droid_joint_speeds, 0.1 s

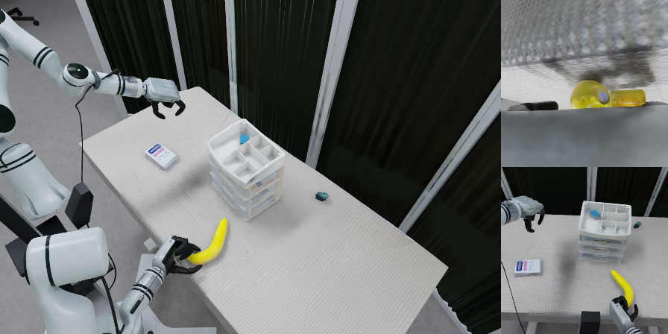R joints -25 -108 13 -87 -132 44 -122, 244 -163 31, 64 -49 -59, 50 85 -17, 53, tips -19 88 125, -34 132 143, -33 83 87, -45 85 69, -60 79 59. L joints -50 -41 -37 -124 -12 38 84, 432 218 247, 0 -1 -100, 94 -34 0, 35, tips -11 94 119, 6 123 147, 14 81 85, 30 85 76, 47 83 69. Camera 79 -583 967, 43 48 -76, 75 -67 0

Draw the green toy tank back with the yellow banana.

[0.06, -0.08, -0.01, 0.20, -0.01, 0.09, 0.08, 0.43, 0.000, 0.000, 0.000, 0.000, 0.000, 0.000, 0.000, 0.000, 0.000, 0.000, 0.000, 0.000, 0.000, 0.000, 0.000, 0.00, 0.00, 0.00, 0.00, 0.00, 0.00, 0.00, 0.61, 0.000, 0.000, 0.000, 0.000, 0.000, 0.000, 0.000, 0.000, 0.000, 0.000, 0.000, 0.000, 0.000, 0.000, 0.000]
